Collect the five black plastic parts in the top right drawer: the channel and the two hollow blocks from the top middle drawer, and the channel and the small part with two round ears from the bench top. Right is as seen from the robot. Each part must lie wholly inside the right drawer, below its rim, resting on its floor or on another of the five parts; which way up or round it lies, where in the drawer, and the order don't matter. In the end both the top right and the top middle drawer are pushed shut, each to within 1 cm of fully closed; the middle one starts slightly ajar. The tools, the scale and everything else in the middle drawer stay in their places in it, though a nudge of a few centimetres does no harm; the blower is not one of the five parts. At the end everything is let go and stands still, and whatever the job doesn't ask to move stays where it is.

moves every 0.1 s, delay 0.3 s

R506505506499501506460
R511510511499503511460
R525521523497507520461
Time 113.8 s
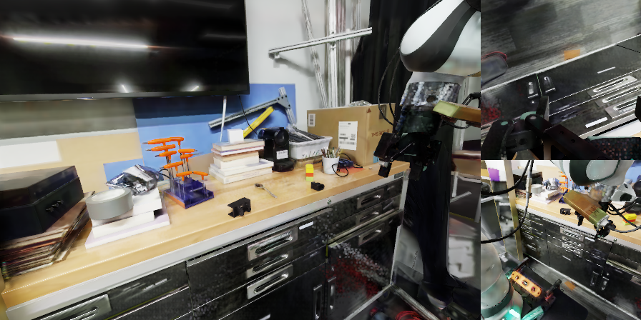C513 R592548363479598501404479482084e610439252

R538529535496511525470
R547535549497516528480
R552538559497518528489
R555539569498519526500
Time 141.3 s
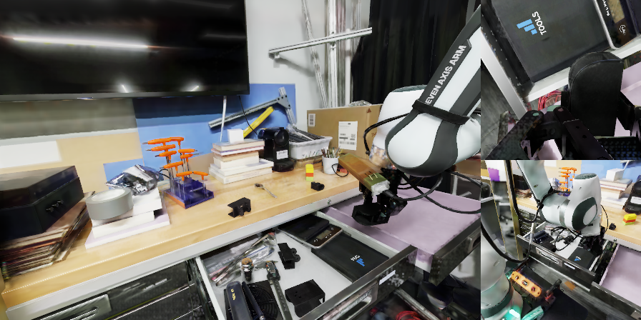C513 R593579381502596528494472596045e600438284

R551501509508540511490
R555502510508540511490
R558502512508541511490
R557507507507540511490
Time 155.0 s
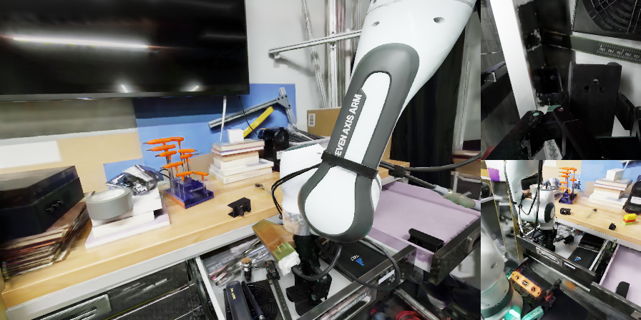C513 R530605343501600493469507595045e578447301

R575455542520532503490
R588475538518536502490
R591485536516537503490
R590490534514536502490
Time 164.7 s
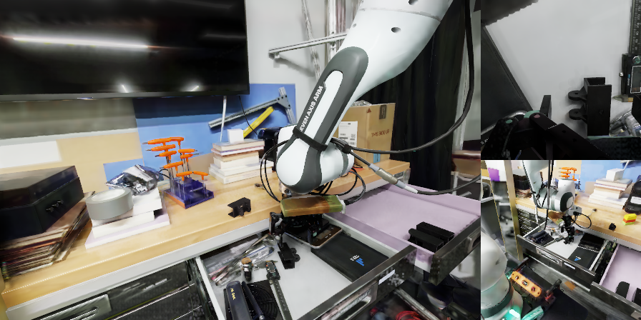C513 R533598374500600499400500494079e577449307

R494504509
R495505506
R497505504
R499503502
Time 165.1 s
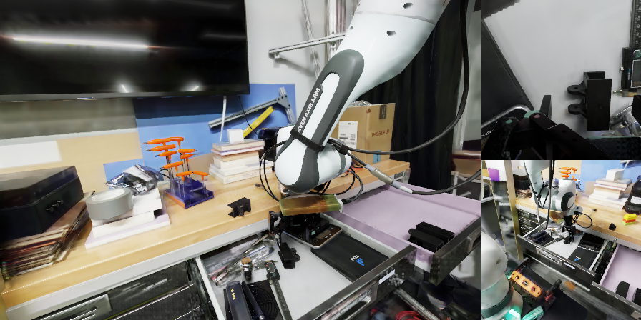C513 R532598376500600500400500493079e576450308

hold
hold
hold
R500498499
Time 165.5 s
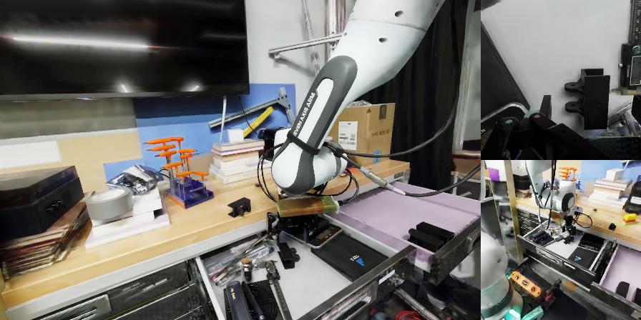C513 R531600378500600500400500493079e575452309

R500498499
R501498498
R501498498
R501499498
R501499498
R501499498
R501499498
R501499498
R501499498
R501499498
R501498498
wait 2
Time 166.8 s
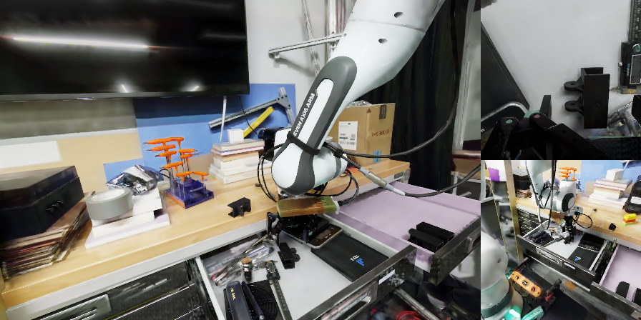C513 R531600378500600500400500493079e575452309

hold
hold
hold
hold
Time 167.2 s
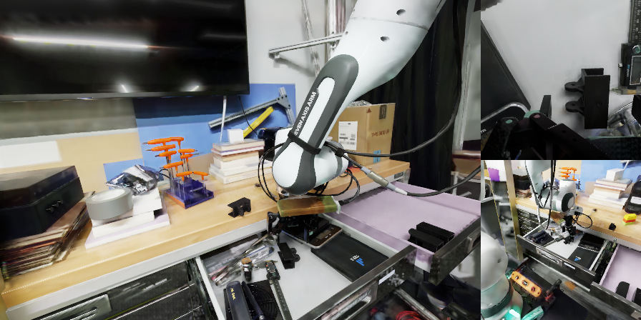C513 R532599377500600500400500493079e575451309

R498507503500498500500
R497514505501495501500
R497520505501494501500
R498526504500494500500
R499529503500496500500
R499529504500497500500
R499528505500497500500
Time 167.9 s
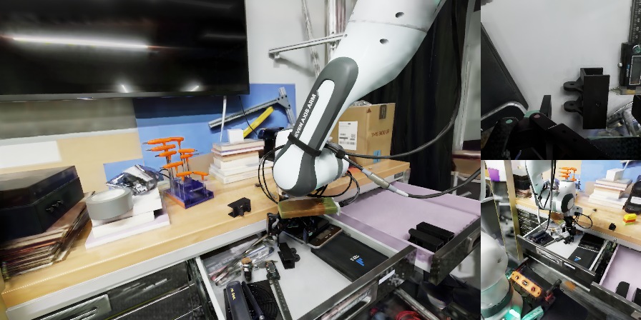C513 R531601378499600501400499491079e575452310

R500528506500497499500
R500527506499497499500
R501527507499497498500
R501521509500497498500
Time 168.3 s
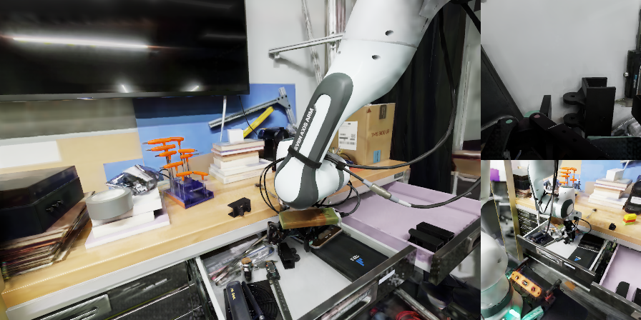C513 R531607376499600501400499491079e573455313

R500516510500497499500
R500511511501497499500
R500508511501497499500
R500507510501497499485
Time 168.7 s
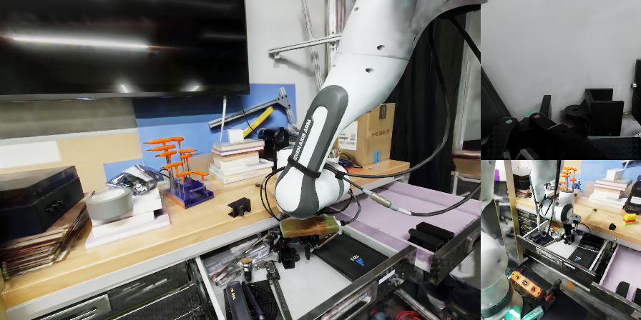C513 R531613375499600499400499491079e572458316

R501507510500497499485
R501507508500498499460
R501506506500498499460
R501504503500499499460
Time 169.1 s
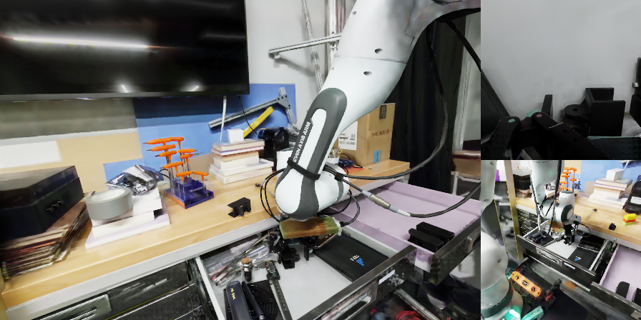C513 R531613376499600500400499490071e571459317

R500501501500499499460
R501501499499500499460
R501501498499500499460
R502501497499500499460
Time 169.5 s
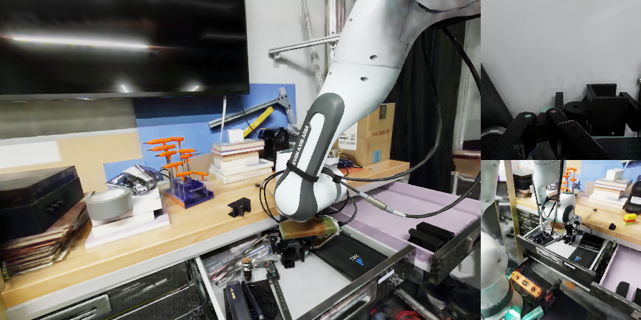C513 R531615378499600500401500488056e571460318

R502501496
R502501496
R502501496
R505489492497500498490
R508477488495501497490
R508451490497500498490
R505426495
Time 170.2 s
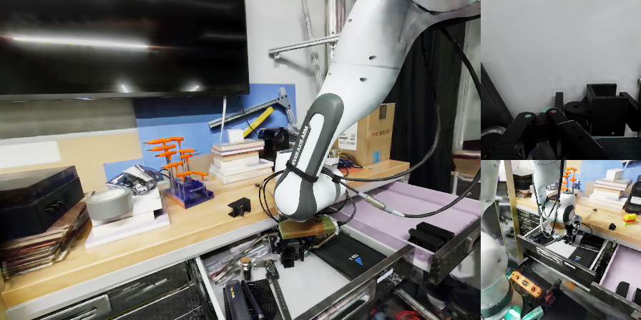C513 R531615379500600500401500488056e571460318

R518412502506500502490
R533408503510500504490
R559430498513501504490
R579452492513501503490
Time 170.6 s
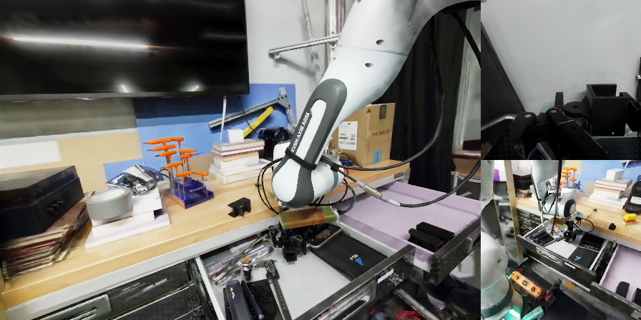C513 R533606379503600498401503488056e574455313

R591473489513501501490
R594484488512500501490
R593488489511499500490
R591488492510498500490
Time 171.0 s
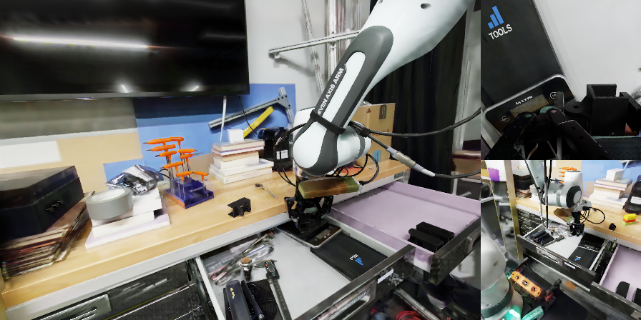C513 R549588383501600508401502489056e584445301

R590488497509497499490
R589488500509497499490
R589489504508496498490
R588490506507495498490
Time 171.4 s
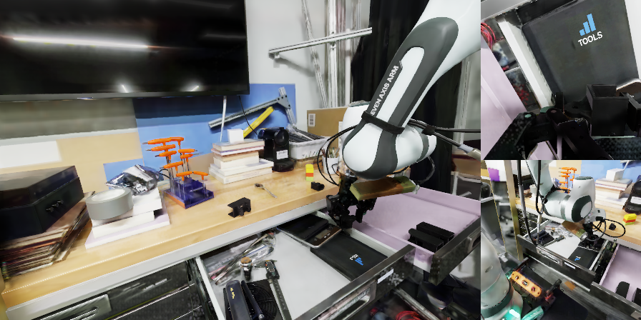C513 R579587383503599516401505489056e592441295

R586492509506494497490
R585494512506493497490
R583498518505491495490
R582500524504490494490
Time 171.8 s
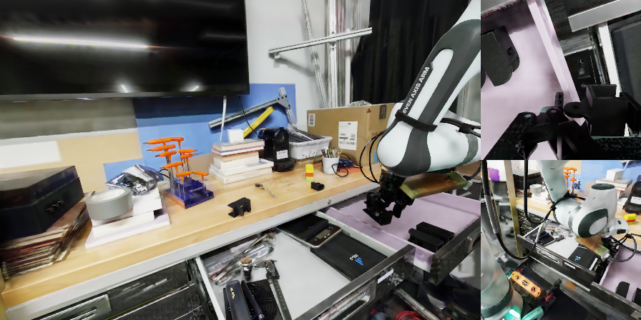C513 R608586384506598520401509485056e599441294

R580502531503489494490
R579503535502488494490
R579505538501487494490
R578507538499487494490
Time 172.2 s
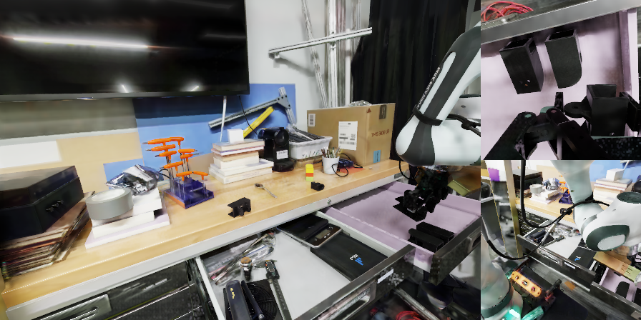C513 R634585387508597523404514477056e604443298

R574513537496488497490
R571520536493488500490
R554534530489492505490
R540546524485496509490e531549546
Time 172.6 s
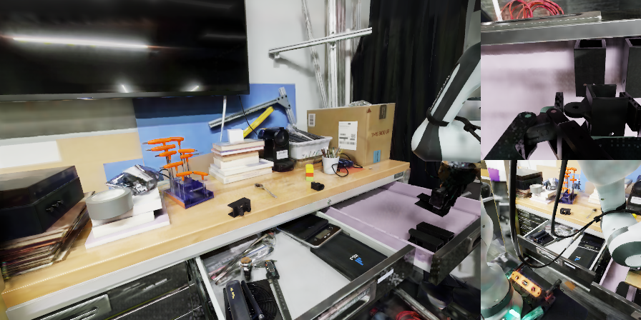C513 R659587395513596523409520464056e612448307

R525553523484499510490e527554547
R516555524485500510490
R512545527491500507490
R513535527495501504490
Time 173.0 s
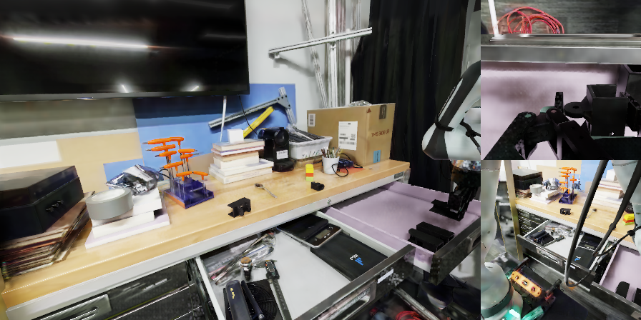C513 R675597399507599510411510455056e621459317

R511524523
R509516518501502501490
R506507514502502500490
R503500511503502500490
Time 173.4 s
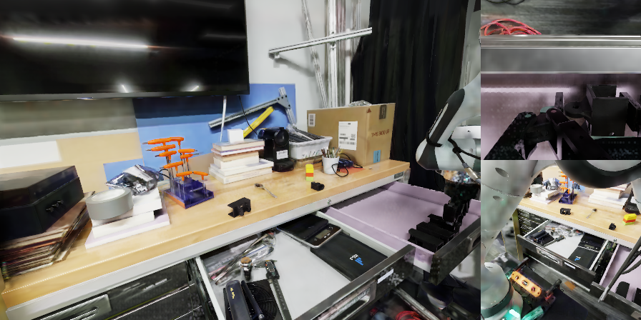C513 R678612403500600498411499454056e626472328

R502498508503502501490
R501498507502502501490
R501498507502502501527
R501498507502502501527
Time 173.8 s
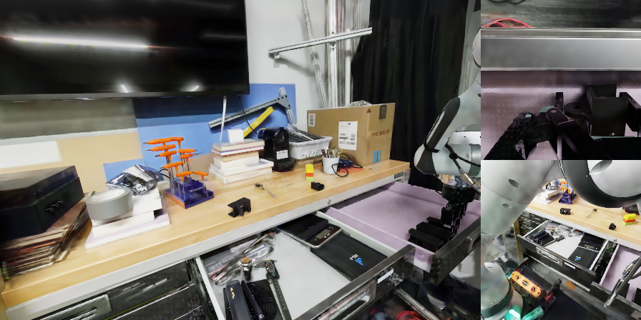C513 R680615405500600498412499453056e628477331

R500498506502502501527
R499498505502502501521
R497498504502502501512
R497498503
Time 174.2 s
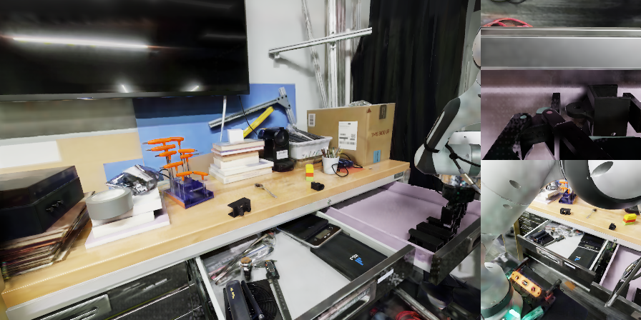C513 R681616406501600498411500454066e628477331

R497498502
R498498501
hold
hold
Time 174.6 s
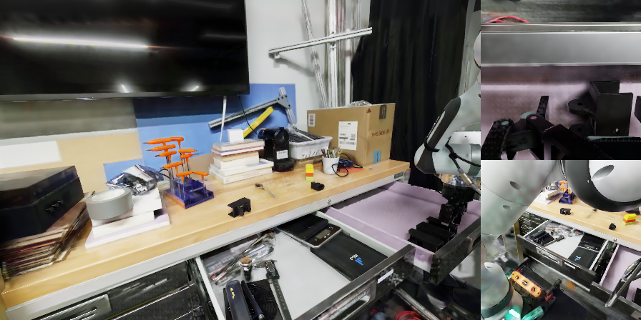C513 R680615407500600499411499455083e628477331

hold
hold
hold
hold
R500499498
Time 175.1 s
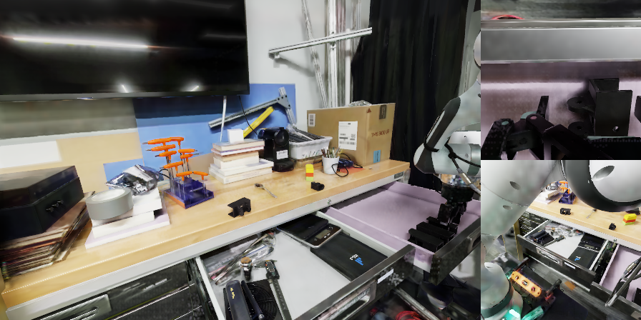C513 R680615407500600499411499455083e628477331

R499499498
R499499498
R499499498
R499500498
R499500498
R499500498
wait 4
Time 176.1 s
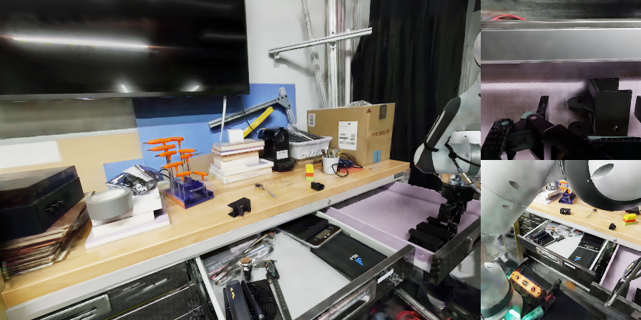C513 R680615407500600500411500455083e628477331

hold
R503486503501500499500
R505471507502499498500
R508447509510498493500
R509427509517496487500
R483429486514488488500
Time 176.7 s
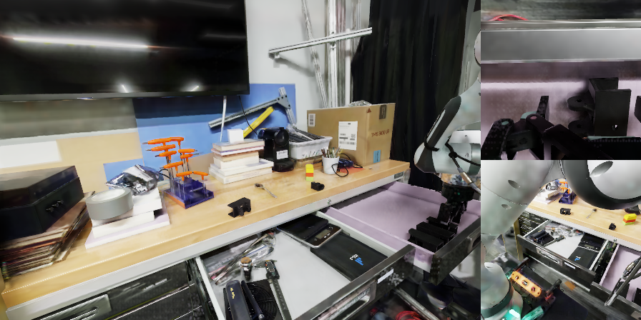C513 R680614408500600500411500455083e628475330

R455438461507480490500
R429459440496474495500
R416474429489470498500
R415482428486469499500
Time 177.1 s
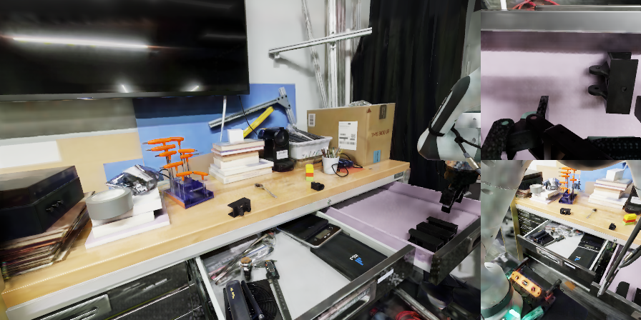C513 R682596411510598516413516453083e624465323

R419485431486469499500
R423485434487469500460
R425485436487469500460
R427485438488468501460
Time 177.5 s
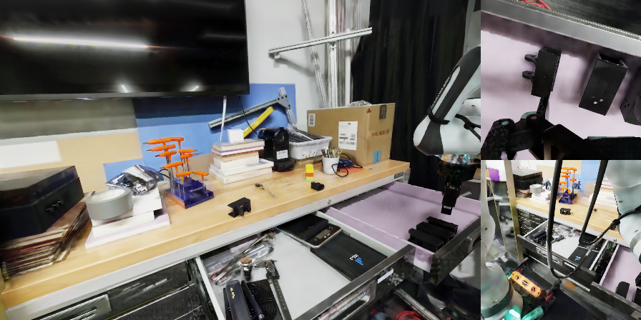C513 R659589394509599511429514431083e614450309

R428486439489468501460
R429488441490468501460
R429489442490468501460
R429491444491468501467
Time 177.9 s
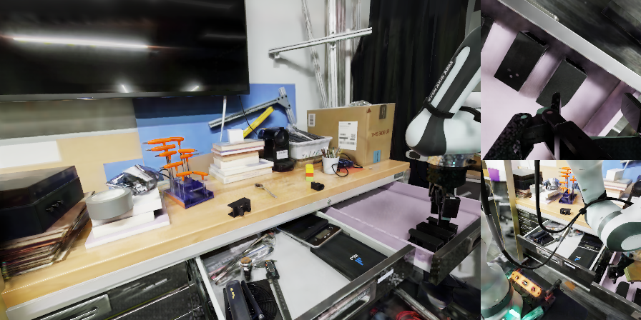C513 R636587377506600501453504412057e606442295

R429492445491468501476
R429495447492468502486
R429496448493468502495
R428499451494469503500
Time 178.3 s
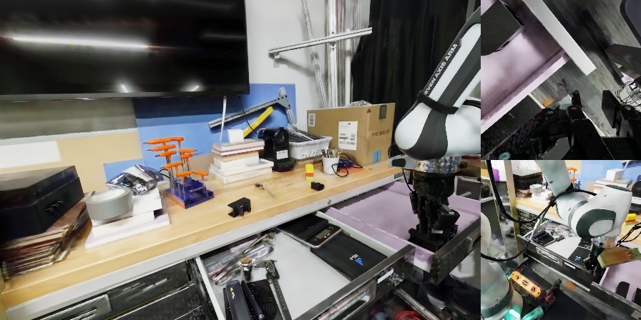C513 R613586360505600494481495402020e599438283

R427501453495469504500
R428505461497469504500
R429508468499469503500
R443523487502475503500
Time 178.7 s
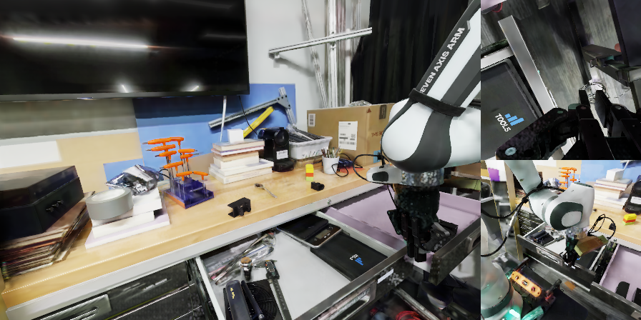C513 R591588343506599489512488401010e595436273

R455538502503482503500
R470544511501490503500
R479547515499495503500
R483536518498498503500
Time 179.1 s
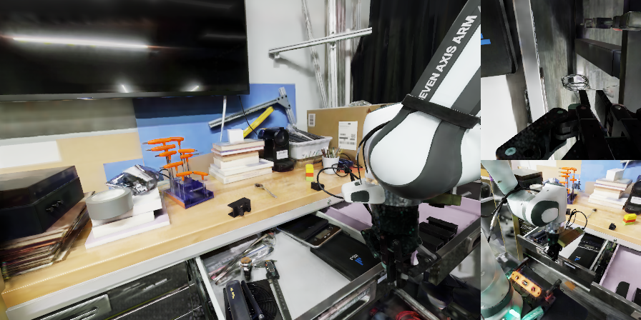C513 R573591333508599491539489409010e592436271

R485524522499500503500
R486513528502501504500
R486506532504500504500
R484503536506500504500
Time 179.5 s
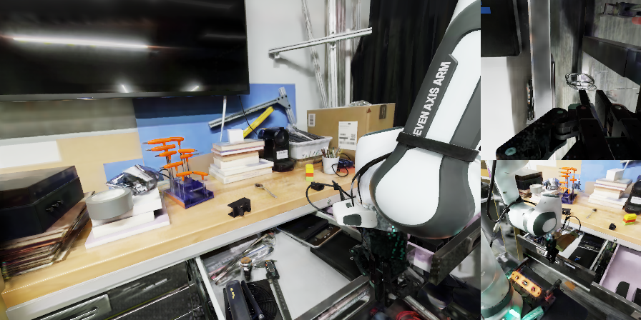C513 R568602333506600493545491411010e589439285

R483501538508499504500
R477500548511499506500
R472500556513500507500
R467500565515500508500
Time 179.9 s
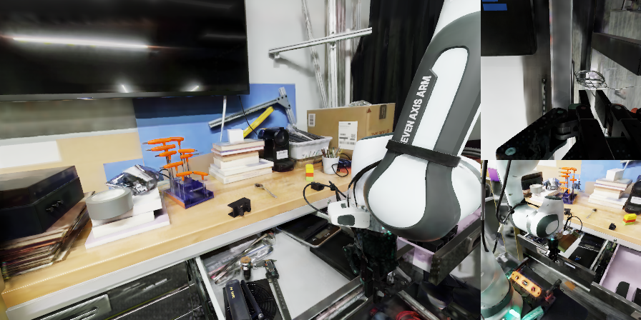C513 R565603338502600496545495411010e589440291

R463500572516500509500
R461502576517500510500
R461504580517501509500
R463507579516500508500
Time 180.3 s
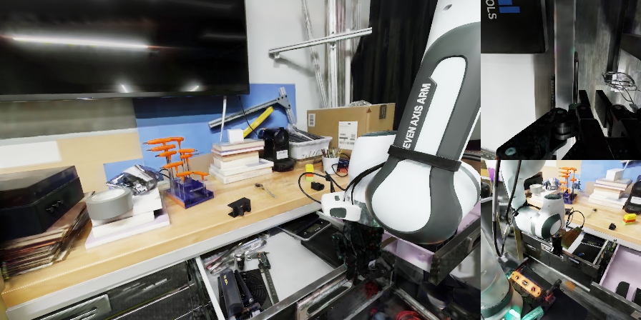C513 R559602349495599510545511411010e588442296

R466510576515500506500
R471513566512500505500
R475515558510500504500
R478515552509500503500
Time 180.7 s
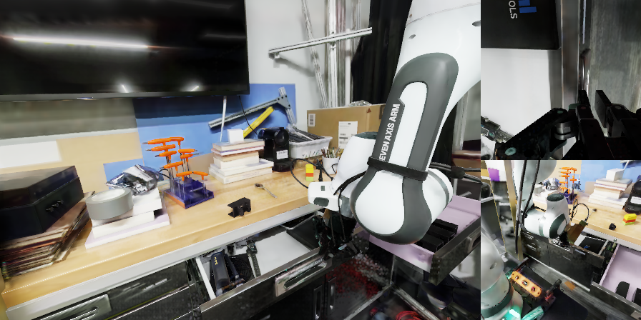C513 R549600368485595527542531415010e584446304

R479514550508500502500
R479513549507500501500
R479513549507499501500
R482512544505499500500
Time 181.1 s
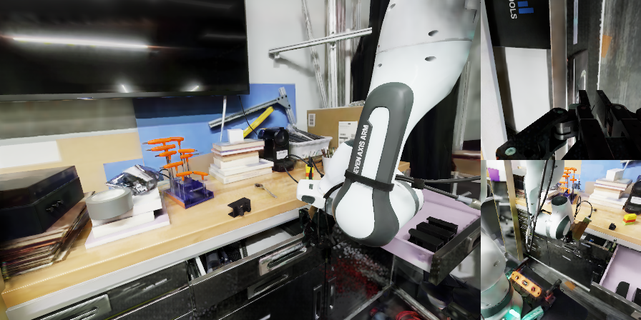C513 R543601382480591537540542418010e579453312

R485512539504499500500
R487512534503499499500
R488511531
R488510530
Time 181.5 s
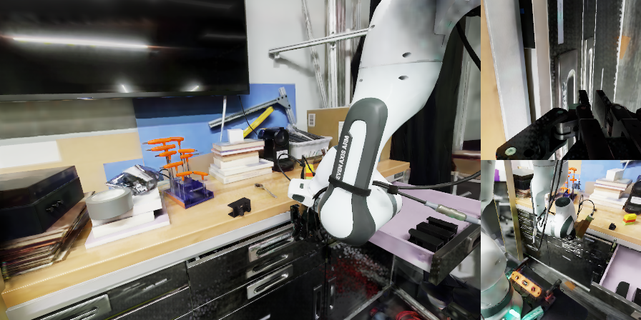C513 R538602391478588541538547421010e576457317

R488510529
R487509530501499498500
R486509530501499498500
R488509524
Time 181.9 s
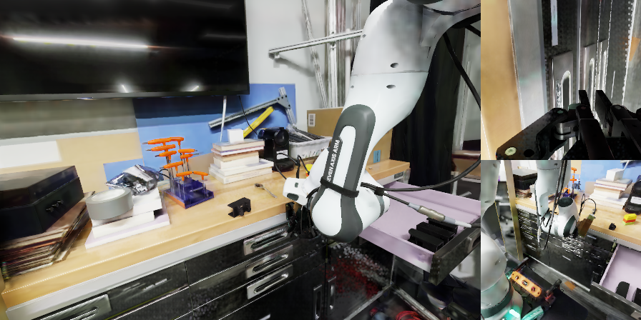C513 R535602398477587544538549422010e574460320

R491510518
R494510513
R495510510
R496510509
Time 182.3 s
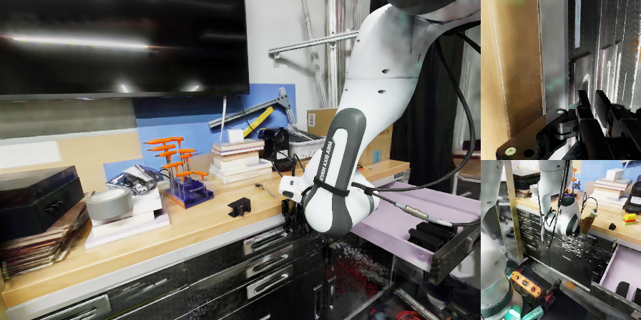C513 R533602403476586546538551423010e574462322

R496510509
R496508509
R497505508
R498503509
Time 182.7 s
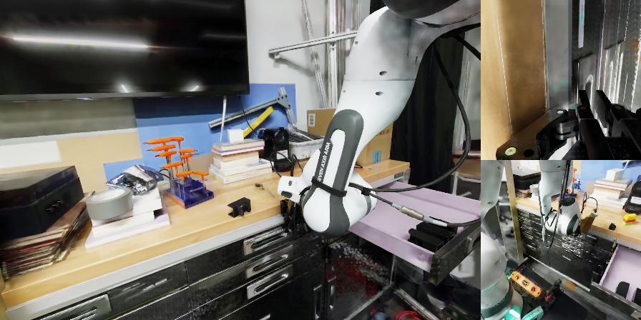C513 R532603404477586545538551423010e573463322

R498501509
R498500510
R498499510
R498498510
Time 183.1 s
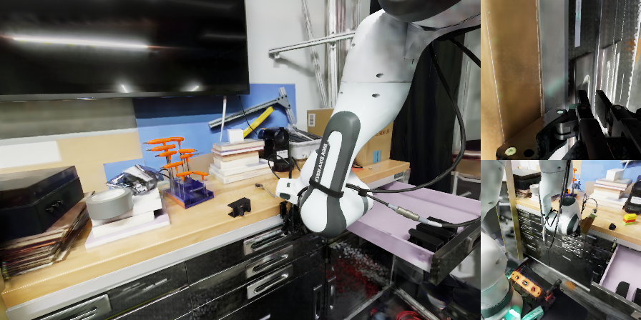C513 R532604403478587543539549422010e572463322

R498497510
R498497510
R498497510
R504491497501500500500
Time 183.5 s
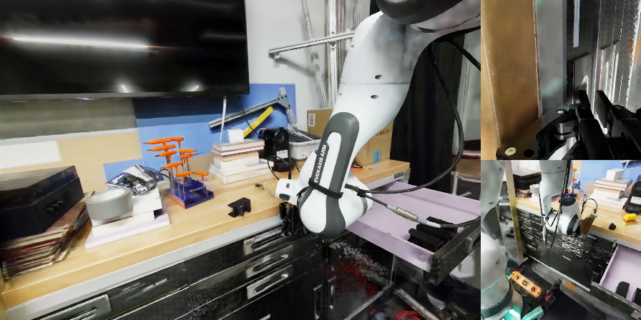C513 R532605403478588543539548422010e573463322

R510485484
R513465477498500499500
R517445470496500497500
R519428466493502496500
R520417463491504496500
R507424461487509493500
R496435460484513490500
R475449461482509487540
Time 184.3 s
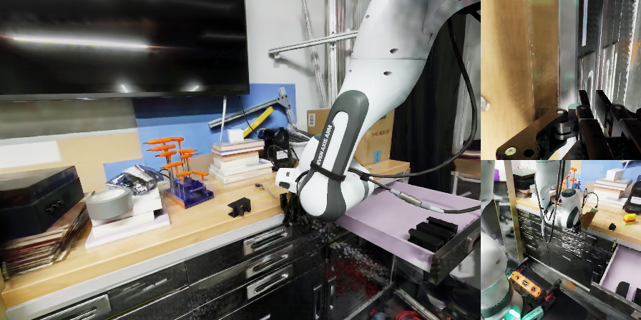C513 R533593402481589541540546420010e576455314

R458459467481504485540
R447465478479493485540
R440470487477485487540
R440476502479477492540
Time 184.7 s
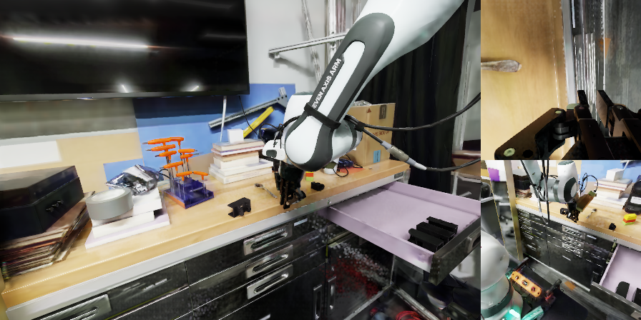C513 R528573394492596528536529411017e581444298

R441482514481472495540
R453499526487478499536
R463512533493485501527
R481517527496492501518
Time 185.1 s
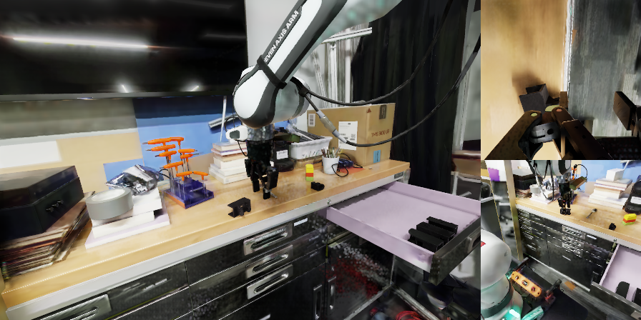C513 R509561388501600508552506415052e576446298

R495515517497496500510
R503508508497498499500
R507502503
R508499500
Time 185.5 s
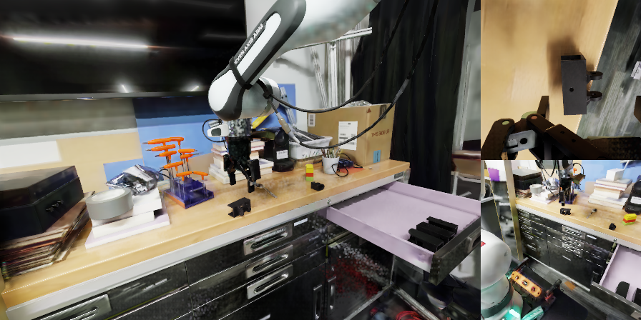C513 R496561395500600502564502423083e568453307

R508500500
R506501499
R504501499
R502501498
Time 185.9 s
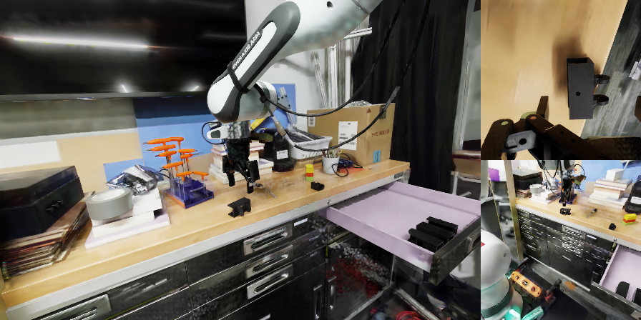C513 R496562397500600500565500424083e567455310

R501501498
R501501498
R501501499
R502501499
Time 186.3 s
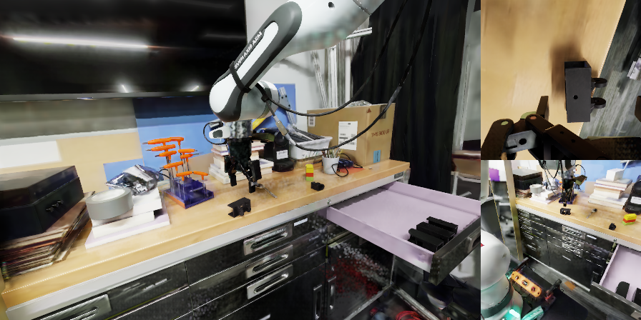C513 R497562397500600499565499424083e568455310

R502501499
R502501499
hold
hold
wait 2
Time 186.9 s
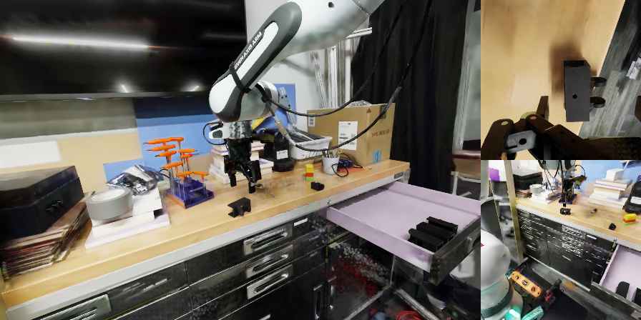C513 R497562397500600499565499424083e568455310

hold
R501505502502497501500
R501512504503494501500
R501517503503494501500
R502521503502496501500
R501523503
R500524505
R499524506
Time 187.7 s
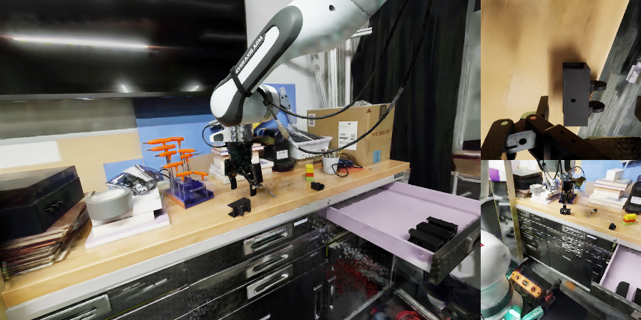C513 R498565396501600500568499427083e568455310

R498524506
R498524505500499501500
R499523504
R499517504
